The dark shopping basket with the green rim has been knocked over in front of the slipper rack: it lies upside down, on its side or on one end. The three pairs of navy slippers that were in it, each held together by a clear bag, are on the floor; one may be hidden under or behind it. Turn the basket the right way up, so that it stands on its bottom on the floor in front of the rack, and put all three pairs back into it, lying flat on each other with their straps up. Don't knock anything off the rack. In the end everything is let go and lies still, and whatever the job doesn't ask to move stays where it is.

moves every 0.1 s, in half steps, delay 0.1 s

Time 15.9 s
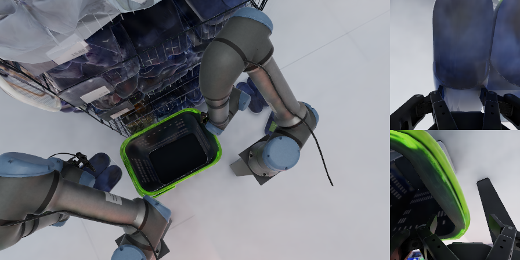C578 R533816323500591458600504508087 L365809258494599491570498428056

R632552558505518493500 L632472557499514502490
R628560557504518495500 L632478558499512502490
R623574553505518493500 L633488559499512502490
R622576550505516493500 L635490560499510502490
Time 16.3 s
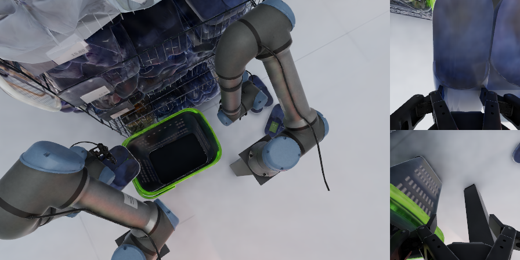C578 R554826332499592460600500498087 L387805268492599491565498424056

R619582548508516492500 L636496558499512502490
R619582546508516492500 L635498560502510501490
R618586546508516492500 L636502558502512501490
R617588543508516492500 L637502556500510500490
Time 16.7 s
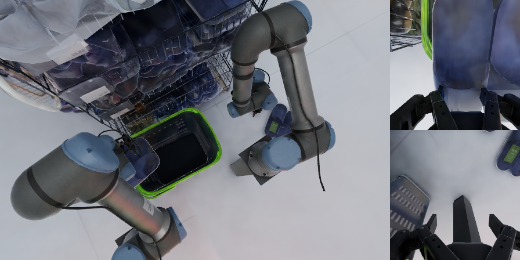C578 R579843342500594465599495486087 L415805280490599492558499419057

R614594540510514491500 L638504555500512500490
R612596539510514491500 L638506555500510500490
R609600535511514490500 L637508552500512500490
R609602535511514490500 L639510553500510500490
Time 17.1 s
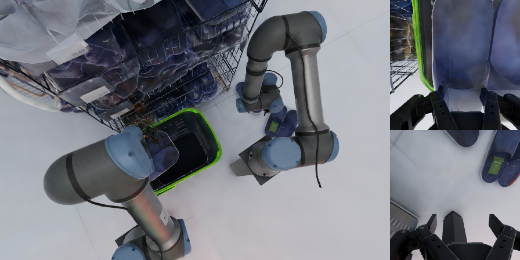C578 R597859348502596471597492478087 L437806289490599493553499415057

R608604533514512489500 L627510545500510500490
R607604534514512489500 L616510540500508500490
R606604532514512489500 L578506526500506500490
R607606530514512489500 L554506517
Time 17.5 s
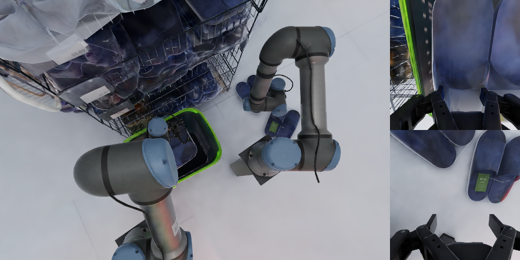C578 R616878355507598479594487469087 L458807296489599494548500412057

R607606530514512489500 L521502507
R608606528515512487500 L510502502
R598594526514512489500
R587584521513510490500
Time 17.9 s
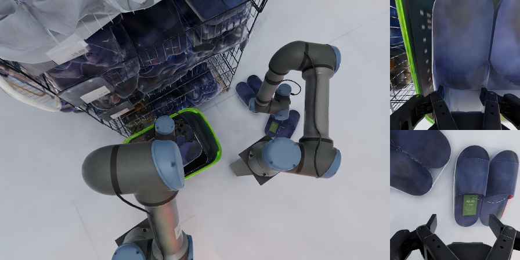C578 R636898360513598487590483461087 L461807297489599494548500412057

R561558516510506493500
R542540510507504494500
R516516503
R506506501
